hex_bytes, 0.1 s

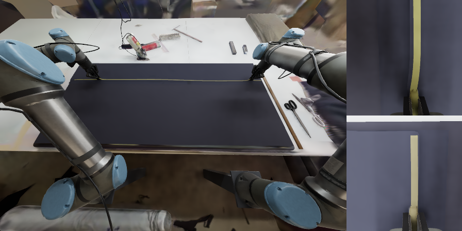R 629 597 607, 0 100 -1, -1 -1 -100, 9. L -624 596 624, 0 100 -1, 1 1 100, 9. Camera 650, -1 91 43, 100 1 0

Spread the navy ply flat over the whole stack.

80C7AF6E983D8107FEFFD7F78506E57C98037F2FFF
